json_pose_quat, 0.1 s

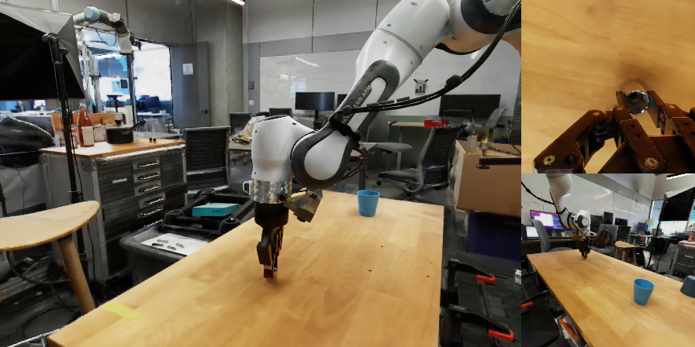R 581 214 28, 0 0 -100, -23 97 0, 28. Camera 251 817 400, 50 -84 -21, -86 -51 0
{"arm": {"position": [0.581, 0.214, 0.028], "rotation": [0.000, -0.114, 0.993, 0.002], "gripper": 0.028}}

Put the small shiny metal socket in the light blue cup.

{"arm": {"position": [0.578, 0.213, 0.028], "rotation": [-0.003, -0.113, 0.994, 0.000], "gripper": 0.000}}
